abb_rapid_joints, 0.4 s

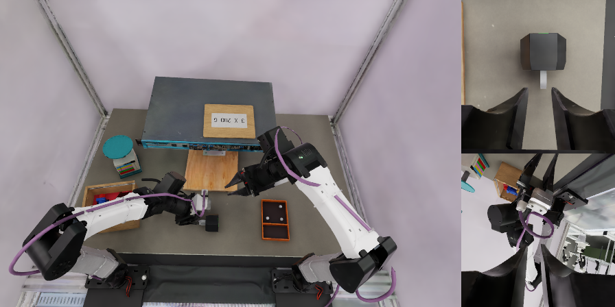R joints 32 78 90 -77 -26 99, 191 -62 309, 7 58 -81, -86 -37 -34, 18. L joints -39 81 40 -15 32 40, 195 57 69, 1 -71 -70, -100 -2 0, 32. Camera -140 -46 964, 57 -1 -82, 2 -100 3
T_ROB_R: MoveAbsJ [32.3,78.2,89.9,-76.7,-26.2,99.0], vmax, fine, tool0;
T_ROB_R: g_MoveTo 17.5;
T_ROB_L: MoveAbsJ [-39.3,81.4,40.2,-15.5,32.5,39.8], vmax, fine, tool0;
T_ROB_L: g_MoveTo 31.7;

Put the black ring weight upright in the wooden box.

T_ROB_R: g_MoveTo 18.0;
T_ROB_L: MoveAbsJ [-32.8,86.1,22.6,21.7,48.2,33.8], vmax, fine, tool0;
T_ROB_L: g_MoveTo 32.1;
